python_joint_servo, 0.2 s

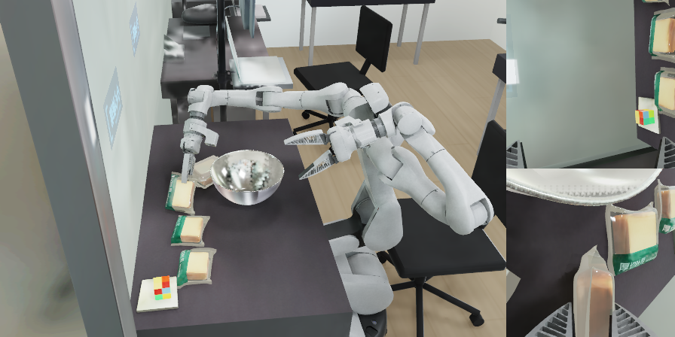R joints 0 -38 -51 -50 -9 66 65, 648 -91 88, 23 69 -69, 21 66 72, 32. L joints 136 64 -153 -165 -42 53 -70, 308 282 404, 93 -1 -36, -36 3 -93, 119. Camera 565 1507 1223, -9 -82 -56, -99 11 0
right.servo_j([0.003, -0.660, -0.898, -0.867, -0.165, 1.158, 1.135])
right.gripper.move(0.032)
left.servo_j([2.367, 1.111, -2.675, -2.877, -0.740, 0.920, -1.219])
left.gripper.move(0.119)

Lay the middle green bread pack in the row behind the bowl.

right.servo_j([0.003, -0.662, -0.899, -0.864, -0.167, 1.161, 1.135])
right.gripper.move(0.031)
